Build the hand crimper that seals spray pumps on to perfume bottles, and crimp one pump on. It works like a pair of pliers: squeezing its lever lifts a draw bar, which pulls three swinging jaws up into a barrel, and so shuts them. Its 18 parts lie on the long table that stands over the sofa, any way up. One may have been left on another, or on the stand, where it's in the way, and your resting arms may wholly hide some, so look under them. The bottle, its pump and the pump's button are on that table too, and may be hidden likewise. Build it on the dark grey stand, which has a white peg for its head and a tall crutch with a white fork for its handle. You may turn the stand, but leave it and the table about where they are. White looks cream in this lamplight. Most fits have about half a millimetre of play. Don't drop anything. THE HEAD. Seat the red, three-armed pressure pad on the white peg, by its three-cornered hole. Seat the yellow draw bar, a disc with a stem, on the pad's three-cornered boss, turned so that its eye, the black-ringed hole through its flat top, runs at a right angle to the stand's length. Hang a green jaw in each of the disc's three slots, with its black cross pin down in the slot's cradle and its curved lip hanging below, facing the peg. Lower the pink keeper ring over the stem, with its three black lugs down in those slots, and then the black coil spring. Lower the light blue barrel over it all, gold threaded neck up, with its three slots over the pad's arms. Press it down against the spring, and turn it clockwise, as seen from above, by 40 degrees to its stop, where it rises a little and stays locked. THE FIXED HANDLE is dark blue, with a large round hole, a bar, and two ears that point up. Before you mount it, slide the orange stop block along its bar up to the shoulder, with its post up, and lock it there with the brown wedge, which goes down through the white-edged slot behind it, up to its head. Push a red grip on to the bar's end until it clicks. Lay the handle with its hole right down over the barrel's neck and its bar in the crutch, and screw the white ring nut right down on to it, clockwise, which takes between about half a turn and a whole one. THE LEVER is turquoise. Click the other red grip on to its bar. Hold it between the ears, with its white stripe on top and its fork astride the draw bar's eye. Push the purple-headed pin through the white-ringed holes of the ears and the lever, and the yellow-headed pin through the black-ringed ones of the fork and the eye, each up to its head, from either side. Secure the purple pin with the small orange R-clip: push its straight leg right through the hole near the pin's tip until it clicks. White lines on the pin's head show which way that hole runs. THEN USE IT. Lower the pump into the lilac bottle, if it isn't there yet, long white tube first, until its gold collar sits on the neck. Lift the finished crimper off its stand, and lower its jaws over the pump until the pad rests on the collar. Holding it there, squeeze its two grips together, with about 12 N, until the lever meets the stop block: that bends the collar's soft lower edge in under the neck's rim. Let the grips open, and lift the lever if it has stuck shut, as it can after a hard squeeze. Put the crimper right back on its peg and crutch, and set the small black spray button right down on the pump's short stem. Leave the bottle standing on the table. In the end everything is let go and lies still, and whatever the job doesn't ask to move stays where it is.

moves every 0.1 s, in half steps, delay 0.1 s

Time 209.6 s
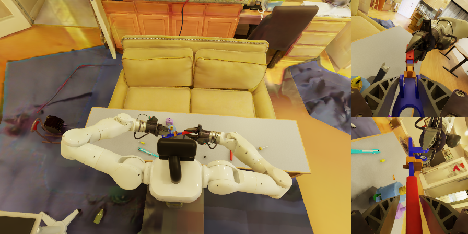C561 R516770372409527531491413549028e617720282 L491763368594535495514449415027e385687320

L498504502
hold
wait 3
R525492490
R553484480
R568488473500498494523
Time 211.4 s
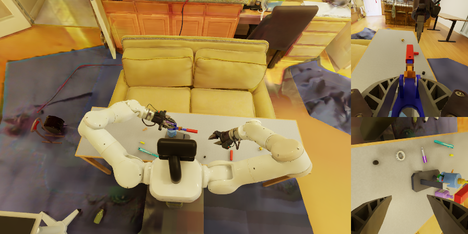C561 R561775357444582510422444527051e603657294 L500764380589540476476493403027e402685343

R508502495501496492500e481482511 L505538514508506499490
Re485486511 L498530502e519504515
L502508504e513494507
L498500504
L498498504
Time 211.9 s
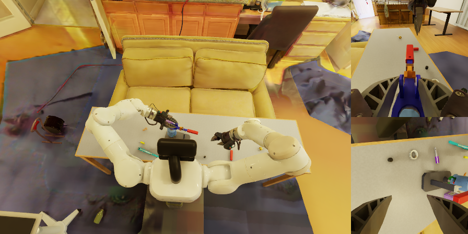C561 R564776356451587509417450524051e599652295 L502770382587541473471500404027e408688349

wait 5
L500506502
L500512502
L502512500
L502514498
L502514498e517498511
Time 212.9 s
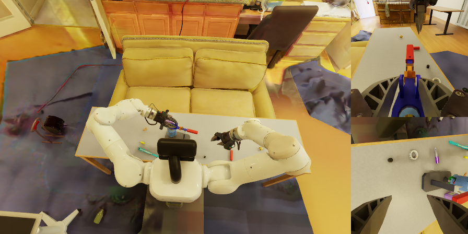C561 R564776356451587509417450524051e599652295 L502771383587541474471500404027e409688350

L502514498e519496513
L498516498
L498516500
L500512496
L500512496
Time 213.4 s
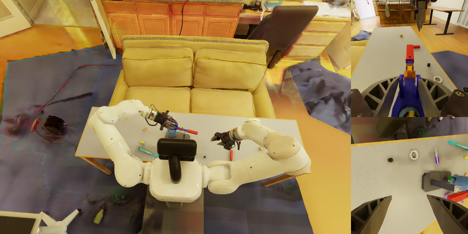C561 R564776356451587509417450524051e599652295 L502774383588541474471500404027e411688351

L502514498e515502511
L502518496e517502511
L498520496
L500500500
L500500500500500500490
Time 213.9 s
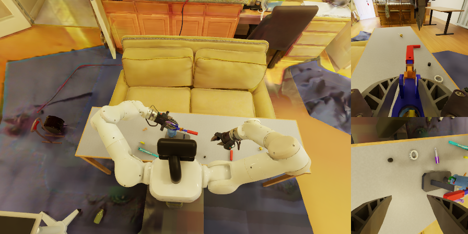C561 R564776356451587509417450524051e599652295 L502776383588540474471501404027e413689353

hold
L500504498
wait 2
L500502496
L500498496
L500494496
L498494494498502496490
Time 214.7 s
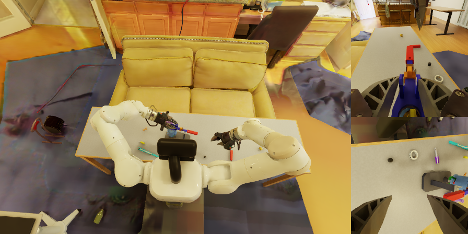C561 R564776356451587509417450524051e599652295 L502776383588540474471501404027e413689353

L498494494498502494490
hold
hold
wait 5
L500504500
L500510500
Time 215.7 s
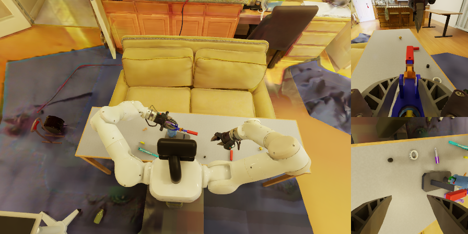C561 R564776356451587509417450524051e599652295 L502775383589538473471501404027e413690352

L500512498
L500512498
L500512500
L500512500
L500512500
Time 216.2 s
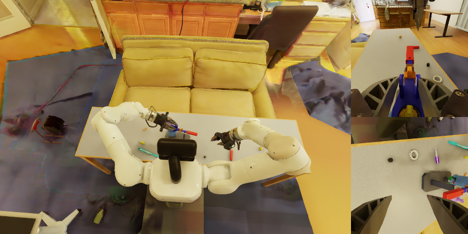C561 R564776356451587509417450524051e599652295 L502778382589537473471500404027e413692353

L500512500
L500512500
L502512500
L502512498
L500512498
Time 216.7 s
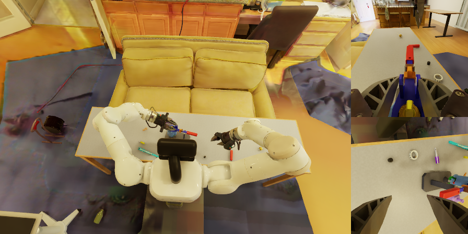C561 R564776356451587509417450524051e599652295 L502780383589537473471501404027e414693354

L500508498
L500500500
hold
L500500498
hold
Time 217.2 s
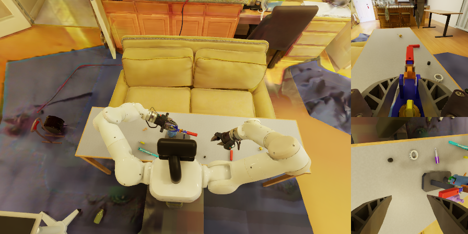C561 R564776356451587509417450524051e599652295 L502780383589537473471501404027e414694354

hold
hold
L500500500500500500515
L498500500500500498515
L498500500500500500512
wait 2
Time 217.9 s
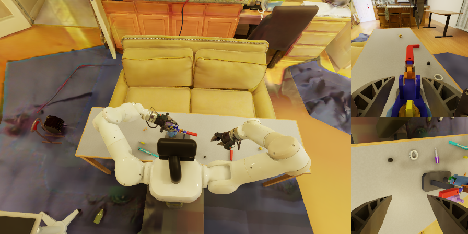C561 R564776356451587509417450524051e599652296 L502780383589537473471501404040e413694354

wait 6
R471526490501486488509 L472490508
R443554482502472476508 L445478516
R410576468502460468505 L430480527502496502530
R397588463501454462500 L425488525502494506530
R389590453499450460500 L421512517505490514517
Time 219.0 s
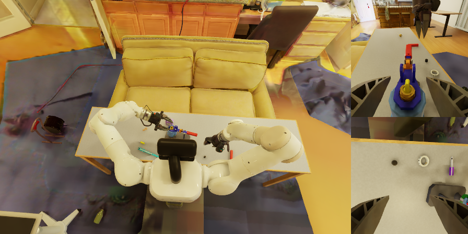C561 R550791353472596503404472501059e590654312 L488777385589539474472500404068e408692350

R389590455501450460500 L421530513505486520500
R399580459502454468500 L424534505503486520500
R411570464500460472500 L428532503503486520500
R451538481499478484500 L460518503501492512500
R478510495500492498500 L492504499
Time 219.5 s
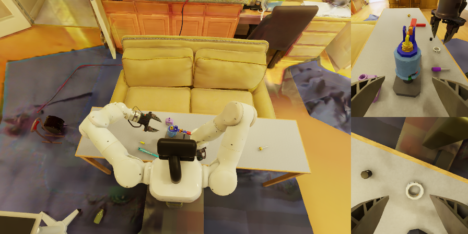C561 R529809344500600499406500467059e566662342 L470785388583553486483500401070e402688344

R498500506 L502498500
R500500504
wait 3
R500516504500502500492
R500530504500502500492
R502532500500502500495
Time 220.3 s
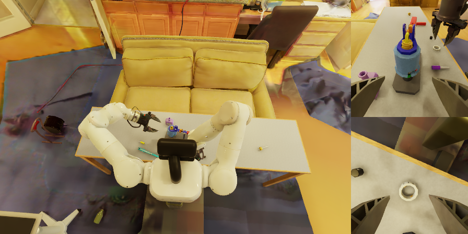C561 R529811345500600500405500468055e564665345 L471785388583553485483500401070e402687344

R502524500
R500520498
R500516500
R500514498
R500514500
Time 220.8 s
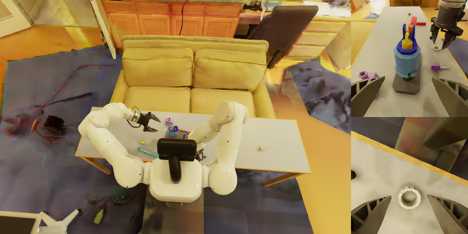C561 R529817345500600500405500468052e562670348 L471785388583553485483500401070e402687344

R500514500
R500514500
R500510500
hold
hold
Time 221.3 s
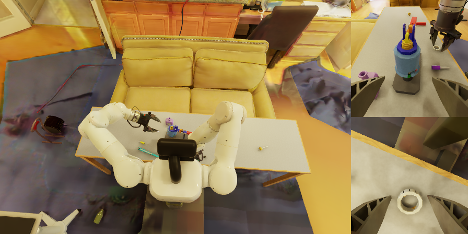C561 R529820345500600500405500469052e561672350 L471785388583553485483500401070e402687344

R500500498500500500460
R500500498500500500460
R500500498500500500462
R500500498500500500467
R500500498500500500467
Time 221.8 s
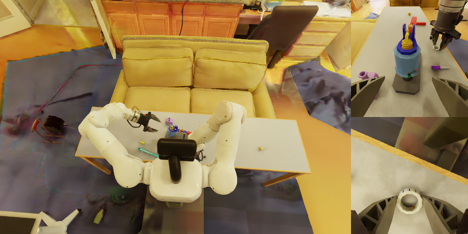C561 R529820346500600500405500469033e562671349 L471785388583553485483500401070e402687344

R500500498500500500467
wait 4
R500468502500494500490
R502436504500490500490
R499410516502464502490
R501400522502440502490
R504396528502432500490
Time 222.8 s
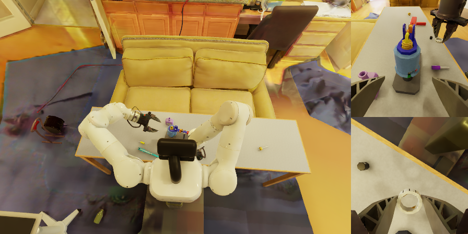C561 R529806346500600499414500450033e564660341 L471785388583553485483500401070e402687344

R504396528502432500490
R498398532504434502490
R494402534502434502490e554470432
R473412548502434502490e530486462
R454420563504434502490
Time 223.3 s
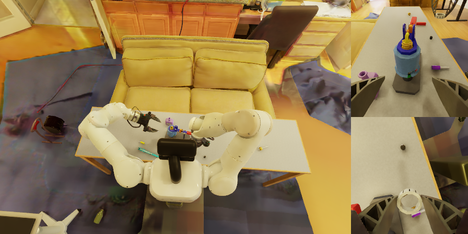C561 R529781352501600498462499407033e570646325 L471785388583553485483500401070e402687344

R425444581504438502490
R402466597502442502490
R390482600502448502490
R389488602502452502490
R398496589502458502490
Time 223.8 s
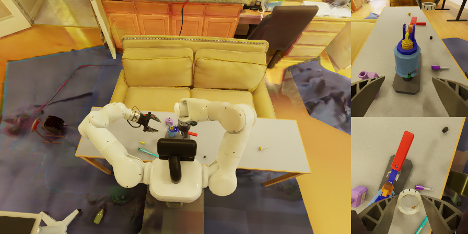C561 R508771373500600499517499401033e557648332 L471785388583553485483500401070e402687344

R409500582502464502490e410540540
R441516552502476500490e438534528
R474534532502490500490
R493544511
R498546506
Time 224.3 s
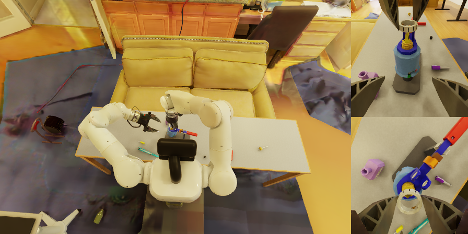C561 R492777386500600500540500408033e541657341 L471785388583553485483500401070e402687344

R500526502
R500508502
R500498504
R500498504
R500498504
R500498504
R500498504
hold
R500502504
R502506504
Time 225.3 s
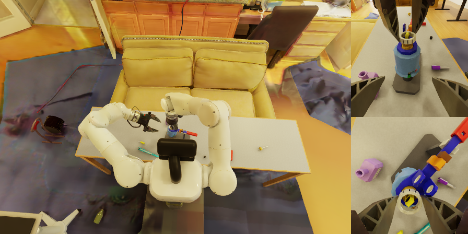C561 R492780386500600500540500408033e540660343 L471785388583553485483500401070e402687344

R502510502
R500510498
R500510498
R500512498
R500512498
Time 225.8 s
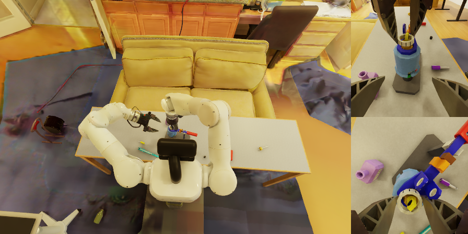C561 R492782387499600500539500408033e540661344 L471785388583553485483500401070e402687344

R500500500
hold
R500500498
R500498498
hold
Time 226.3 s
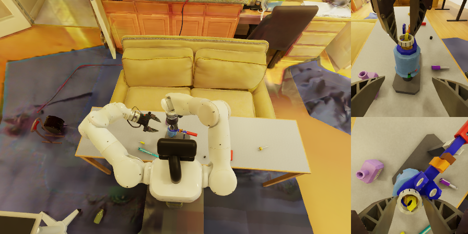C561 R492781387499600500539500408033e540661344 L471785388583553485483500401070e402687344

hold
R500504496
R500506494
R502508494
R502508496
R502506496
R502502496
R502500496
R500500496
R500500496
R500500496
R502502496
R502504496
R500504496
R500504496
R500504498
R502504498
R502504496
R500502496
hold
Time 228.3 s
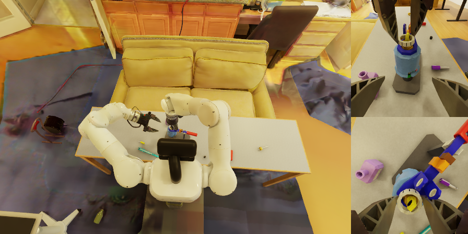C561 R492782387500600500540500408033e540660344 L471785388583553485483500401070e402687344

R500500500
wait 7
R500500498
hold
hold
hold
R500500498
R500502498
hold
R500504500
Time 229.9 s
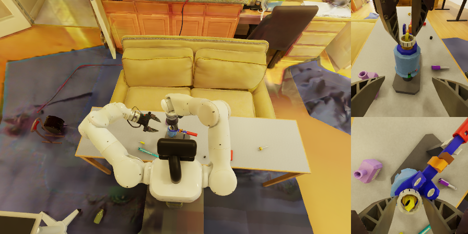C561 R492782386500600500540500408033e540661344 L471785388583553485483500401070e402687344

R500504500
R500506500
R500506500
R500506500
R500500500
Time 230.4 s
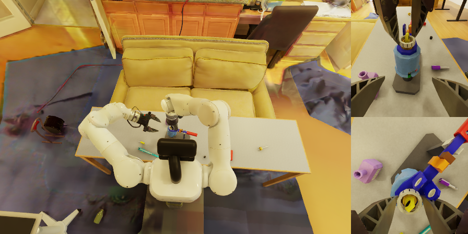C561 R492782387499600500540500408033e540661344 L471785388583553485483500401070e402687344

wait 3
R500502500500508500490
R500502500500516500490
R500500500500526500490
R500502500500532500490
R498502500500534500490
R498502500500534502490
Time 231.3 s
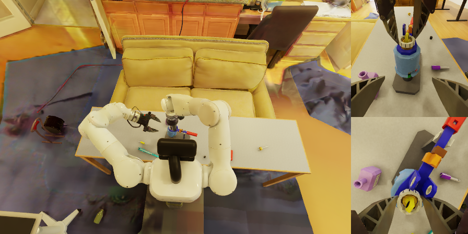C561 R492783387500600500519500402033e541661344 L471785388583553485483500401070e402687344

R500502500500534502490
R500502500500536500490
R500502500500534500490
R498502500500534500490e492494495
R500502500500534500490e483488491
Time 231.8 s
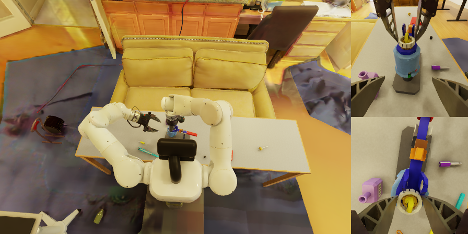C561 R492783387499600500482500402033e543661345 L471785388583553485483500401070e402687344

R502502502500534500490
R502502500500534500490
R502502500500534500490e477486487
R502502500500534500490e469482482
R504502502502534498490
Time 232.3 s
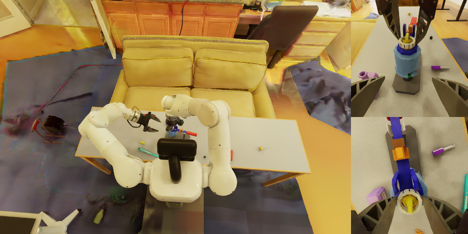C561 R492783387499600500454499411033e539659343 L471785388583553485483500401070e402687344

R502502500500534500490
R502502500500534500490
R502502502500534498490
R502502502500534498490
R502502502500534500490
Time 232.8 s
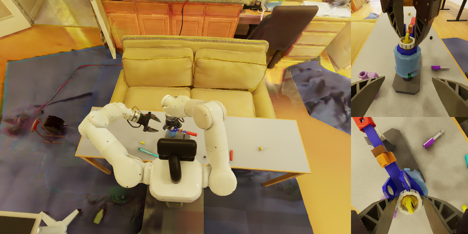C561 R492783387499600500427499431033e534657340 L471785388583553485483500401070e402687344

R502502502502534500490
R504502502502518500490
R504500500e513502507
R500500500e515504509
hold
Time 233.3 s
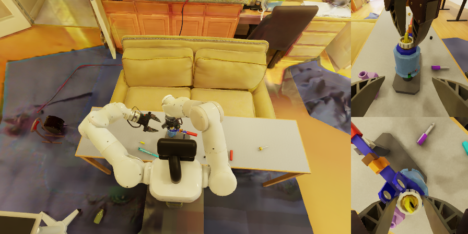C561 R493783387499600501416500445033e531656338 L471785388583553485483500401070e402687344

hold
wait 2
R500500500500500500514
R500502500500500500511
R500502500500500500508
hold
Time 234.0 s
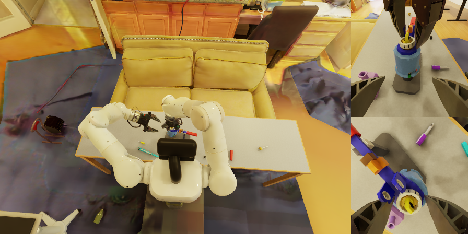C561 R492783386499600500416499445042e532656339 L471785388583553485483500401070e402687344

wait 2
R500498500500468500500
R500498500500436500500
R493500492498430502500
R491502493496430502500
R493502490496428500500
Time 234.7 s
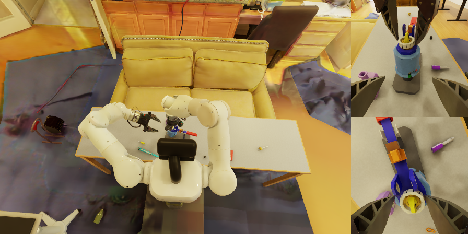C561 R493783387500600501448501414042e539659343 L471785388583553485483500401070e402687344

R496500494498426500500e490500499
R496500494498428502500e475490490
R508500499500428498500
R508500499500428498500
R504500498500428498500
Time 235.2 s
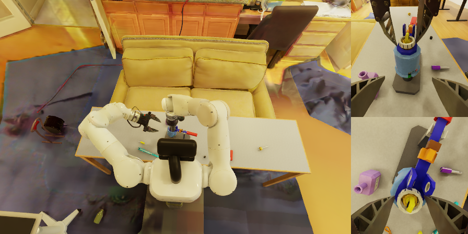C561 R492783387498600500516500401042e539660343 L471785388583553485483500401070e402687344

R504500500500460498500
R502500500500492498500
R502500500500500500460
R502500498500500500460
R502500498500500500467
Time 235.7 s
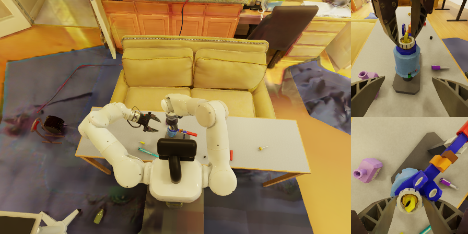C561 R492783387499600500540500408033e537660343 L471785388583553485483500401070e402687344

R502498500500502500467
R502500500500502500467
hold
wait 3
R500500500500508500490
R500500500500516500490
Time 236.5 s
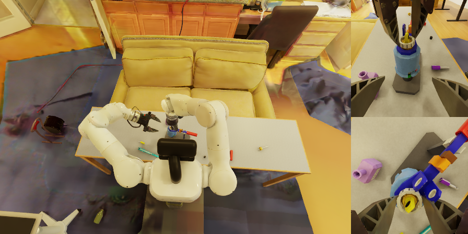C561 R492783387499600500538500408033e538660343 L471785388583553485483500401070e402687344

R500500500500524500490
R500500500500532500490
R500500500500534500490
R498500498500534500490
R498502498498534500490
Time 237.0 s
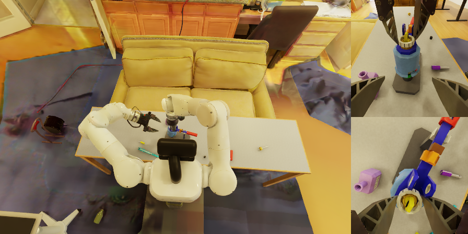C561 R492783387499600500512500401033e539660343 L471785388583553485483500401070e402687344

R500502498498534500490
R498502500500534500490
R498502500500534500490
R498502498500534500490
R498502498500534500490
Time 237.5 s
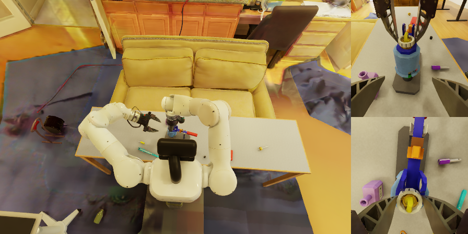C561 R492783387499600500479500402033e540660344 L471785388583553485483500401070e402687344

R498502496500534500490e481490491
R498502496500534500490e473486486
R504502502500532498490
R502502500500532500490
R500502502500534500490
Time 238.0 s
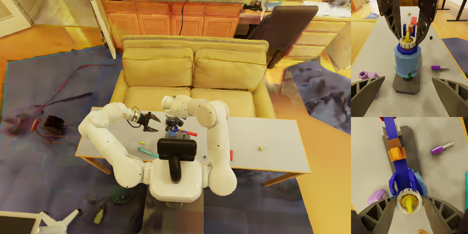C561 R492783387499600500445499416033e537659342 L471785388583553485483500401070e402687344

R502500500500534498490
R502500500500534498490e473490486
R500500502500534500490
R502502502502534500490
R502502502502534498490
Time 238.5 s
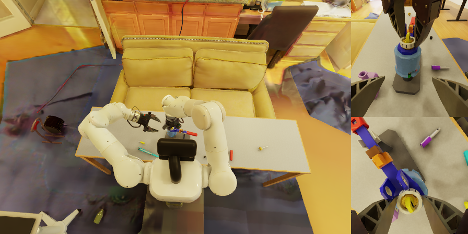C561 R492783387498600500421499439033e533657339 L471785388583553485483500401070e402687344

R502502500500518498490e498502500
Re513504507
R496500498
R496500498
hold
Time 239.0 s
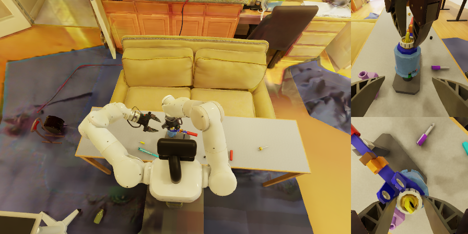C561 R493784386500600500416500446033e531657339 L471785388583553485483500401070e402687344

hold
R498500500500500500514
R498500500500500500510
R498502500500500500508
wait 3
R500500500500468500500
R502500500500436500500
